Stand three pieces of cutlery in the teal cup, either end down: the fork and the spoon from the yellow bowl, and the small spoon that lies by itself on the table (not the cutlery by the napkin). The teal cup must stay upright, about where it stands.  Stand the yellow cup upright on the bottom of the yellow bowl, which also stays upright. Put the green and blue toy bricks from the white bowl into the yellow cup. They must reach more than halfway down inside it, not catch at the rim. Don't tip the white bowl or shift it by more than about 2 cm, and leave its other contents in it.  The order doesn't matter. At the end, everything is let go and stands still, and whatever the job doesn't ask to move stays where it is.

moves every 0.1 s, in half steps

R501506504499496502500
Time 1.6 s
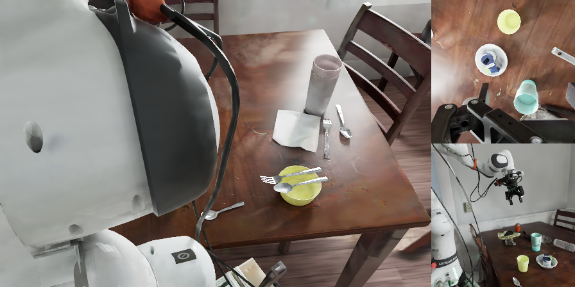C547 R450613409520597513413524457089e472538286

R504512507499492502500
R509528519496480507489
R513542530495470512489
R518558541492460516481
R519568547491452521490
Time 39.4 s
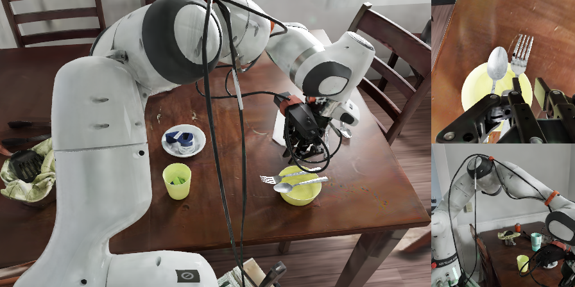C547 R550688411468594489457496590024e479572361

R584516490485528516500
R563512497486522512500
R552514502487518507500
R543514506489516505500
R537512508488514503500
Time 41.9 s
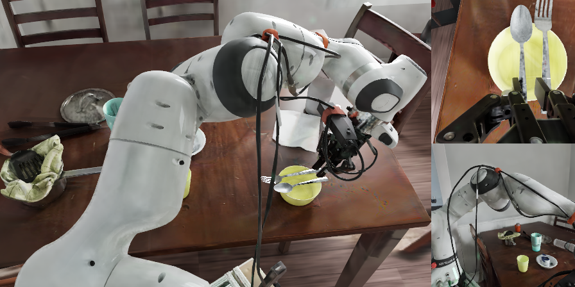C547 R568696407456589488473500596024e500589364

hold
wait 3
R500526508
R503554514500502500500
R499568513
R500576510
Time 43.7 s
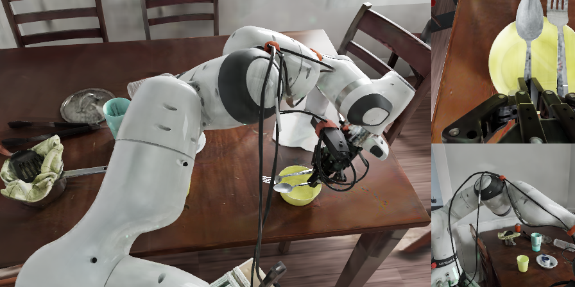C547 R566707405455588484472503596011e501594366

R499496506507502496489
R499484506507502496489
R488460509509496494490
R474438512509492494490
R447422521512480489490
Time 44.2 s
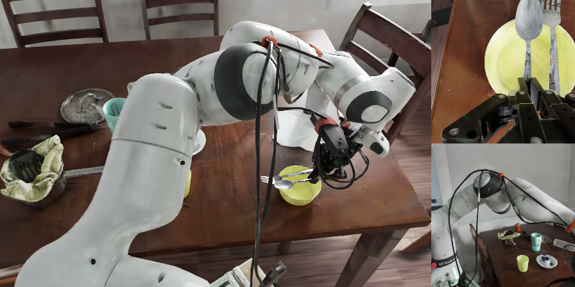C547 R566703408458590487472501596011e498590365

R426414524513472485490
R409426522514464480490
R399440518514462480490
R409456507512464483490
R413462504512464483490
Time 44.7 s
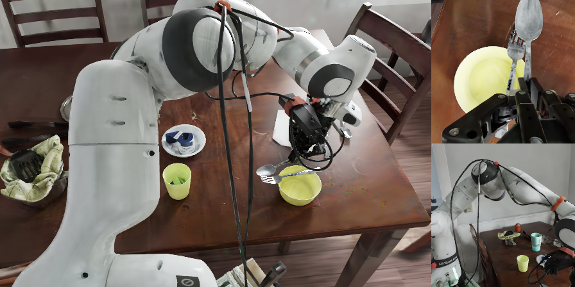C547 R551693416471595487454498589011e481577364

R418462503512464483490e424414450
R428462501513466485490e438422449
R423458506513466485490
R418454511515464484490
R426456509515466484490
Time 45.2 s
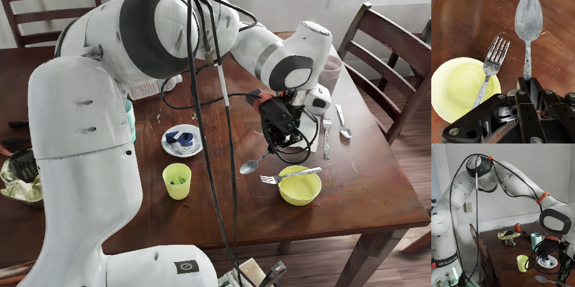C547 R537688421485598489438499578009e468566357

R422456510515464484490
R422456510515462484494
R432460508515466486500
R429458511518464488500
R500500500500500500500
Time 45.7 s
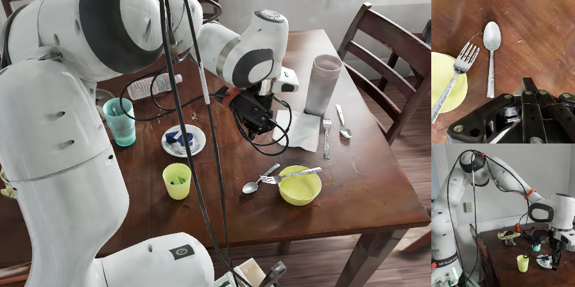C547 R523683426496600496425500566000e459559350

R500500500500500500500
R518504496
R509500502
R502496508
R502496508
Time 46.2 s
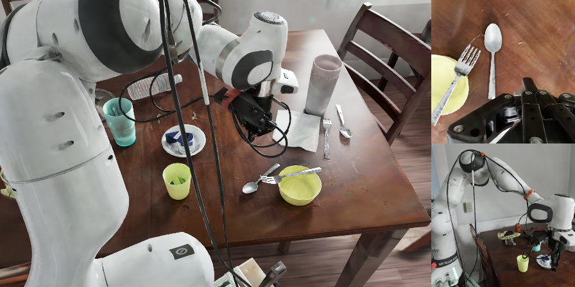C547 R524684425496600495426500567000e459559349

R506498509499498502514
R509502510497498503505
R519508512492500508515
R528516512487500513507
R543526516482502519525
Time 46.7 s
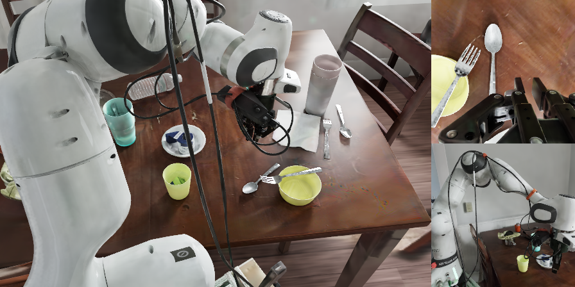C547 R526685426492599492426500568018e462562352

R554534520476500522515
R568542525472500527520
R575550529468500530511
R580560534467500533500
R576564535468498530500
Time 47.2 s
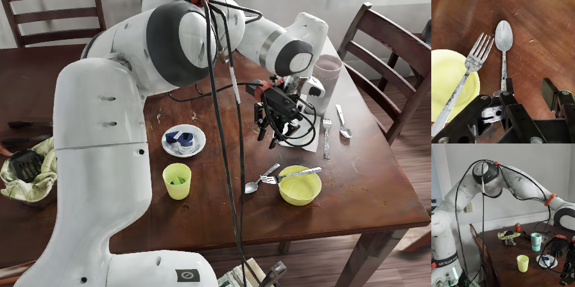C547 R536691428475594476429499571039e477578364

R566560534471498525500
R552556529476496520500
R537548526481498515500
R526540525484498510500
R518530522487500507500
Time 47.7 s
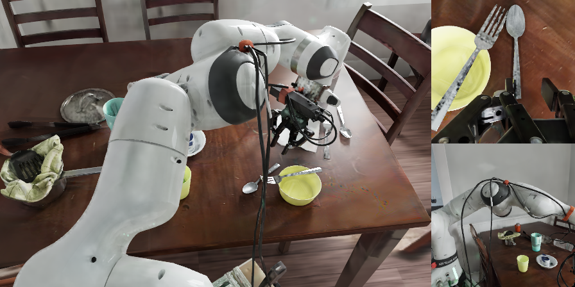C547 R545700430464587466429498570039e495600370

R514522517489500505500
R512516514491500504500
R509514510493502504500
R506516507495502503500
R505518505495502503500
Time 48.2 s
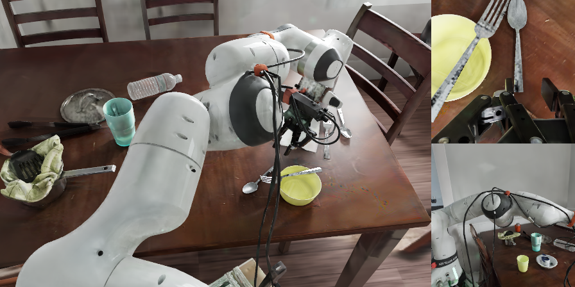C547 R548703432462585463428498570039e502611369

R503518503495502503500
R500512502
R499508502
R496504501
R494500501
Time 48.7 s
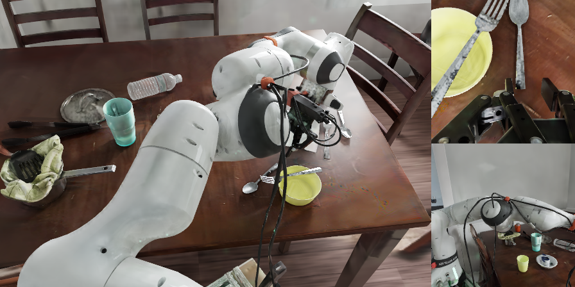C547 R549705433462584463428498570039e506616367

R494498499
R493498498
R497500497
hold
hold
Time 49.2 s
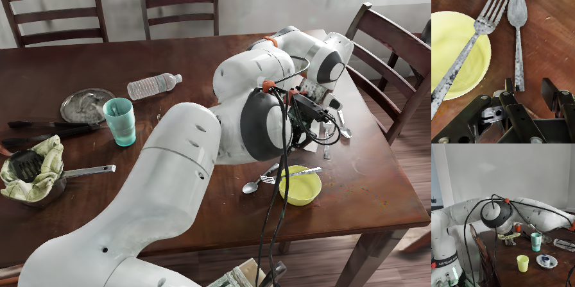C547 R548705433461584462429499570039e507618367

hold
hold
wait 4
R495520497
R492538494500500498500
R490550492
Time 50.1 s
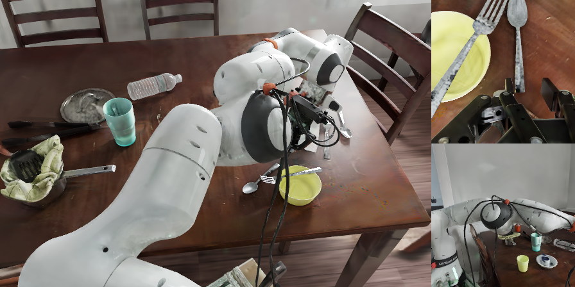C547 R547707432460583461429499571039e507619367

R492554492
R495550495
R497542497
R499534496
R500528498
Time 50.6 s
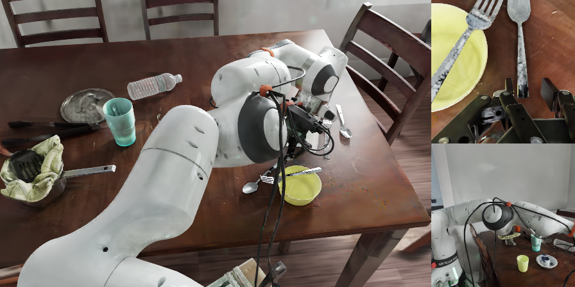C547 R546714431460583460430500571039e505620368

R500524498
R499522496
R499522494
R498520492
R501514494
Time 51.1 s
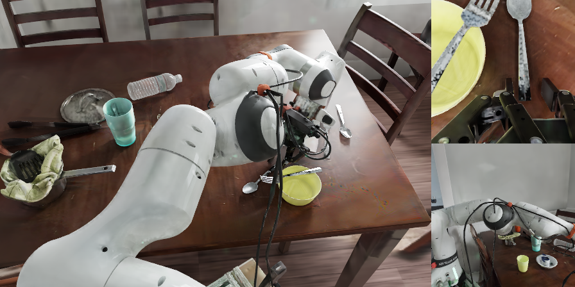C547 R545717430460583460430501572039e504620368

R501508496
R503502497503496497500
R503502497505496497500
R503502497505496497500
R503502497505496497500
R502502491
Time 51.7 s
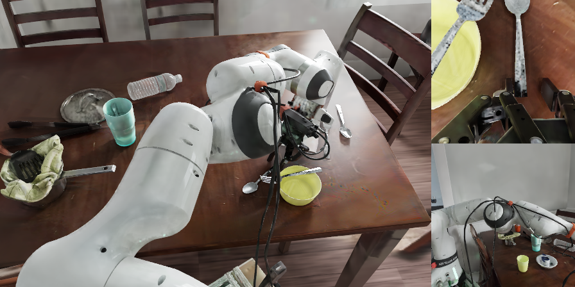C547 R545717432462584462429500571039e503619369

R502502483
R503506479
R505508478
R504510483
R502508491
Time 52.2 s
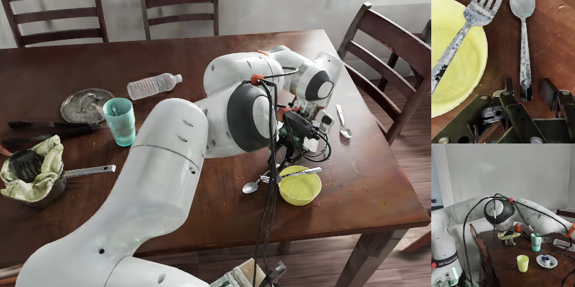C547 R545718429462584462429500571039e501616370

hold
hold
hold
R499502504500500500461
R499502502500500500461
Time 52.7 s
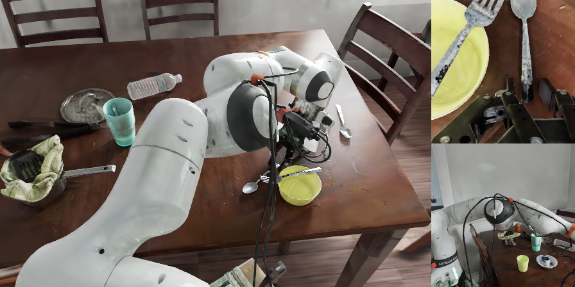C547 R545718429462584462429500571030e501616370

R500502502498500500465
R500504502498500500475
R499504502498500500486
R499504502498500500487
R500504502498500500487
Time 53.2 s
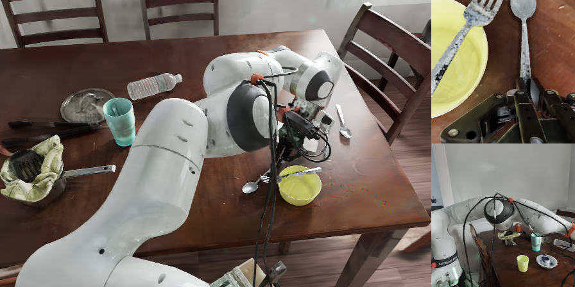C547 R545718430462584462429500570013e501616370

R500504500498502500487
R500494500
R499482502
R495472505
R492462508
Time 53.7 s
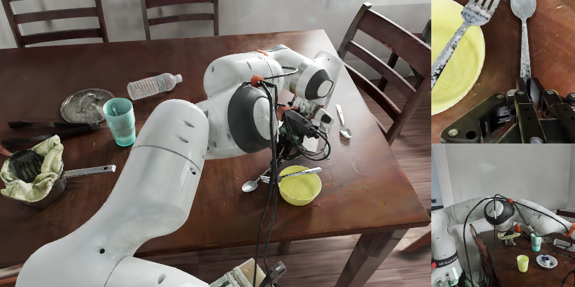C547 R545717431462584461429500570013e501616370

R489454507500500500490
R491448504
R474432504505494497490
R458418504509488494490
R430408507516476490490
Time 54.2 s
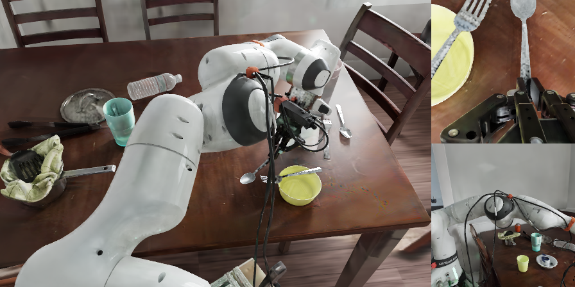C547 R542710435465586463427499568013e497611370

R409404505523466486490
R389406500527460483490
R378410490529456483490
R376414480529454485490
R379418474529454485490e372324420
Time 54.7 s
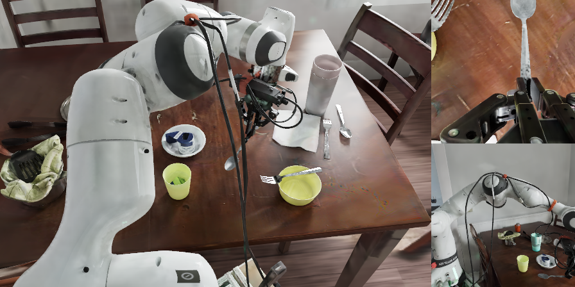C547 R524695445485595472412500548013e472587370

R384420470532454488490e395334404
R386422470533454490490
R384422472534454494490
R387422474536454496490
R387422476536452497490
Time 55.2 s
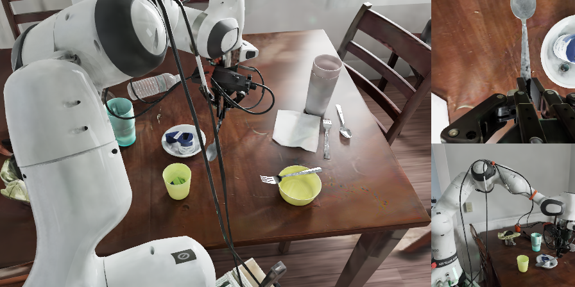C547 R502682450498600491403501523013e457567357

R389424475537452499490
R390424477537450499490
R390426477537450501490
R388426479536450504490
R388428479536450504490
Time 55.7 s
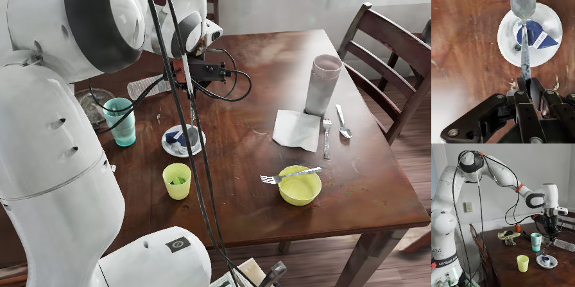C547 R482669455499599514400500496013e453554342

R387430484537450508490
R387430484535450510490
R388430486536450512490
R386430488536450514490
R396436488534454512490
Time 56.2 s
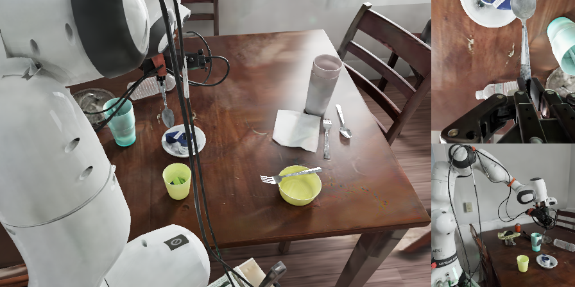C547 R460656460487593533405498468013e456547332

R405444488531456511490
R426456485527464510490
R429464486527464510490
R430470490528464512490
R442476489525468508490
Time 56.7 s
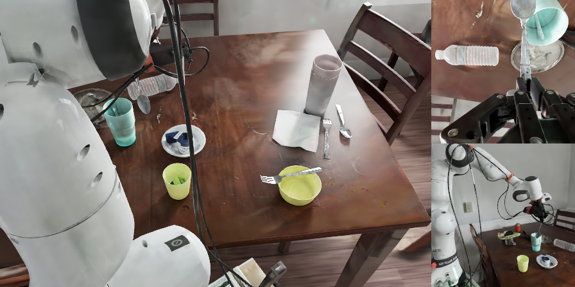C547 R443648463470585543415496448013e456545329

R439480494525468510490
R438480498525468510490
R442482499523470511490
R449486500520472507490
R457492500516474506490
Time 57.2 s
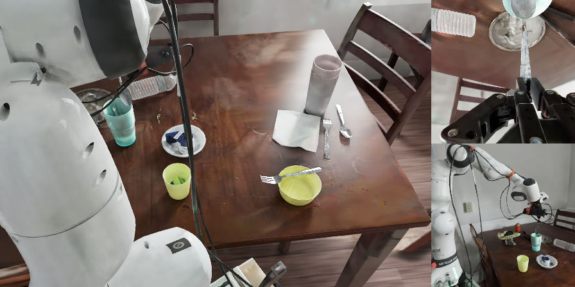C547 R430644464456576547425497434013e456546329

R465496500514478507490
R471500501512480505490
R479502499509484504490
R487504497509486502490
R488504495508488500490
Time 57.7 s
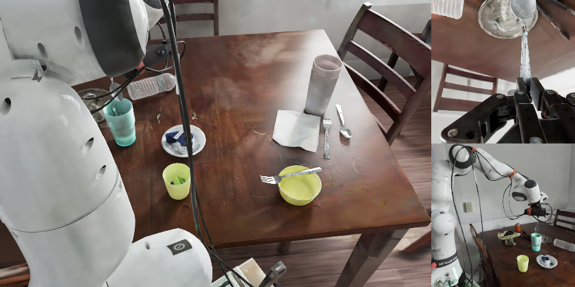C547 R425643466449572547430498428013e455546330

R488504495509488502490
R486504493507488502490
R486504493507488502490
R492504494506490501490
R498504492506492499490
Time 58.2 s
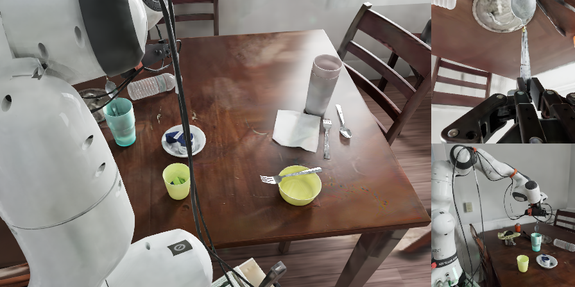C547 R421642467445569547434499425013e455547331

R502506491504494499490
R504506489504494499490
R504506489504494499490
R505506488
R505506488
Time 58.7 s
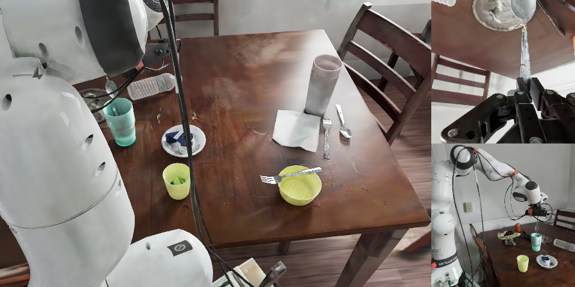C547 R421642467445569547435500424013e455547332

R504506489
R501506487
R500504490
R500500492
R501496494
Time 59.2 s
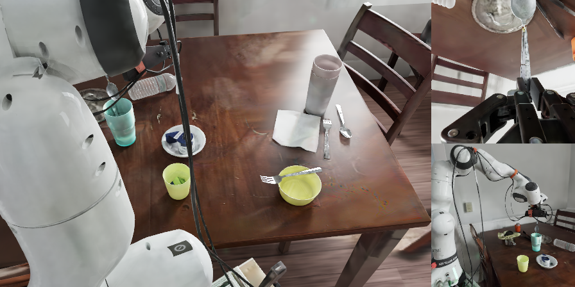C547 R422644466444569547436500423013e455547332

R501494496
R501494496
R501494496
R501494496
R501496498
hold
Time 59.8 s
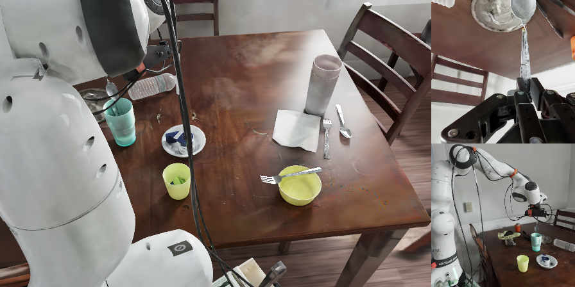C547 R422643465444568547436500423013e455547331

hold
hold
hold
R501530506
R503558512
R507586511
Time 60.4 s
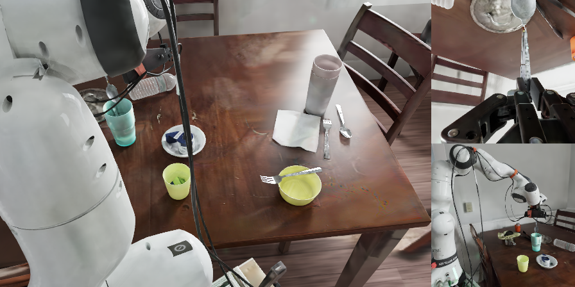C547 R422646465444568547436500423013e455547332

R511606510
R511608510
R511608510
R509606510
R507600511
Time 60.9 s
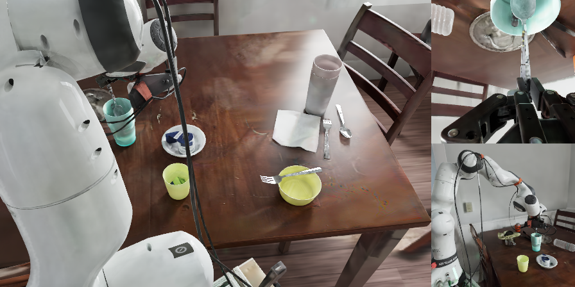C547 R424664463444569547436500423013e452552339

R505590513
R504580516
R502558516
R500540518
R498522519
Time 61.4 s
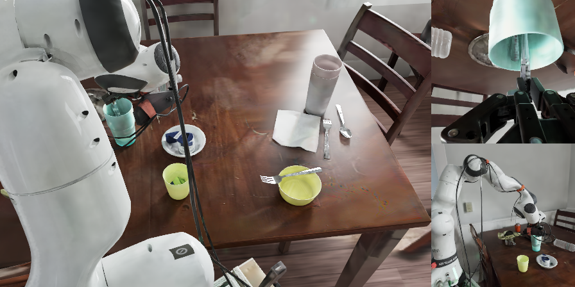C547 R425676462445570546436500423013e450556344

R498512517
R498508517502500501514
R497508515500500502510
R499508515500500502510
R499508513
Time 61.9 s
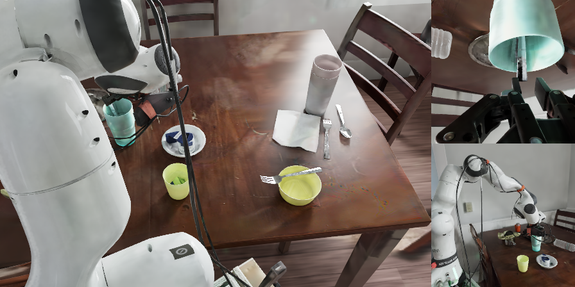C547 R425676462445569546436500423024e450556345

R506500509
R511490502
R528474489500504500500
R546458477498506499500
R567456463491516496500
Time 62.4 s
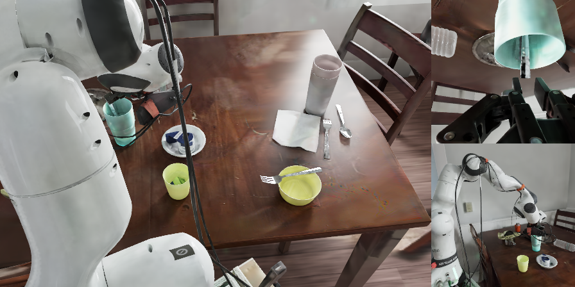C547 R429674461446569548434500425023e452555343

R584460455486524493500
R567472461486522493500
R569488463481530490500
R576502465476538487500
R558508474481532490500
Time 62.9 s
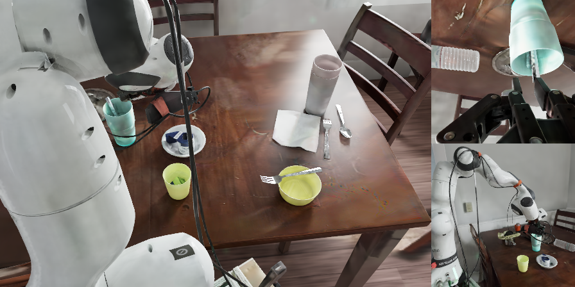C547 R441670456455575549425498434023e456549336

R564510474481536488500
R574510472478540487500
R559506480483532488500
R563502479483536488500
R573502476480540486500
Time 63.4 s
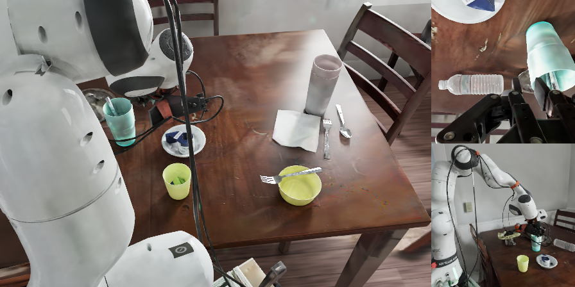C547 R455672451471584547412496453023e456548334

R557500482485534489500
R563500479483536490500
R573502476483542488500
R558500484487534489500
R561500481486536491500
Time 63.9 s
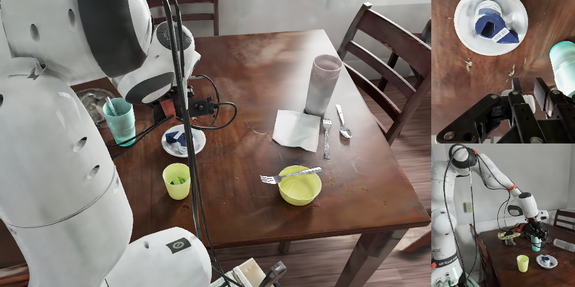C547 R467674446486590540404497472023e456547332

R570500481482542492500
R556498487486534493500
R560502484485536495500
R565506480480540501500
R551504488484532500500
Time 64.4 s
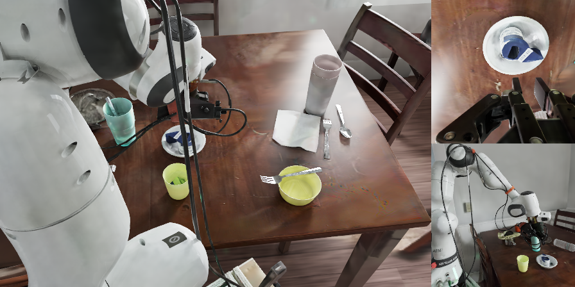C547 R479675441495595532400497494023e456547331

R561506489482536500500
R569508490477540499500
R555506497481532498500e491512521
R566506501481536496500e489518529
R574506501479540497500
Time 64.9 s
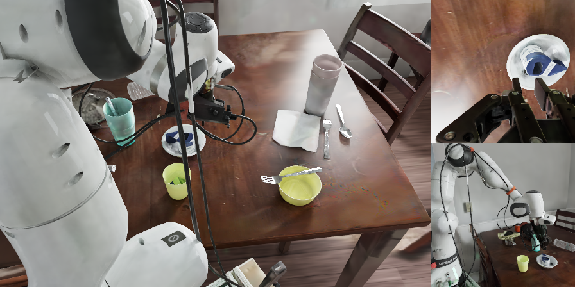C547 R489677436498597522401495512023e457547332

R563504505483532496500
R575504505481536496500
R582506501477540497500
R567504507481532496500
R577504504479534497500
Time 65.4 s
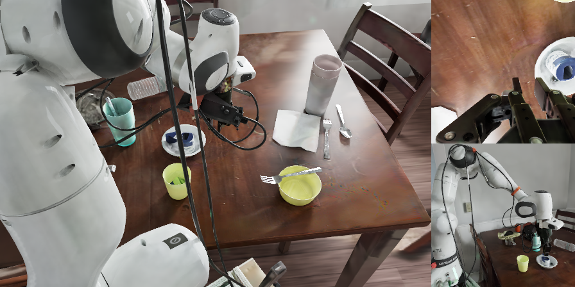C547 R501679431498600510406495534023e457550337

R584506500477540499500
R569504506481532498500
R579506504482536502500
R583508503479540505500
R565506507484534504500
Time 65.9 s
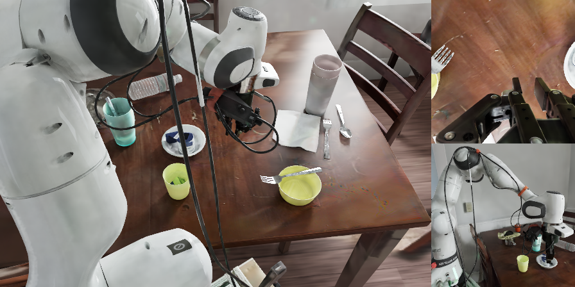C547 R513681427494600499415495553023e459554343

R574508507483536506500
R577510504481540507500
R560508510482532504500
R572512508481536507500
R575514505480540509500
